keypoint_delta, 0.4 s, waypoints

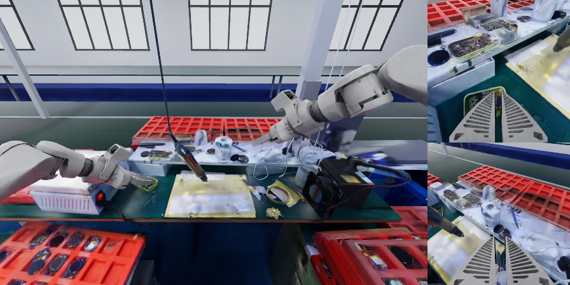R 161 323 547, -40 71 58, 82 0 57, 19. L -272 502 536, 45 72 53, 76 0 -65, 11. Base. Camera 539, 0 51 86, 100 0 0

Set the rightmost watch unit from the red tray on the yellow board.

R500500500497500498504500503 L499497500496501504503500498 B500500500
